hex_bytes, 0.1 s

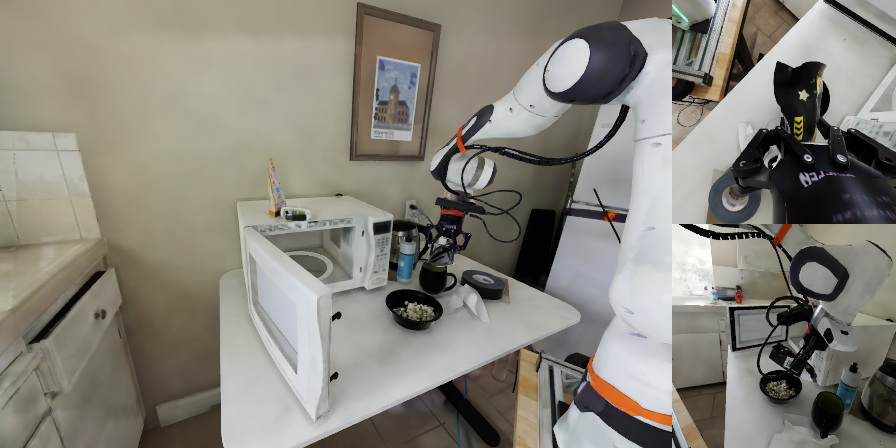R 357 338 778, -25 91 -33, -90 -9 43, 62. Camera 544, 1 29 96, 100 -3 0

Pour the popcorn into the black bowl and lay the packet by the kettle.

7747E97D37D47BD805BCD
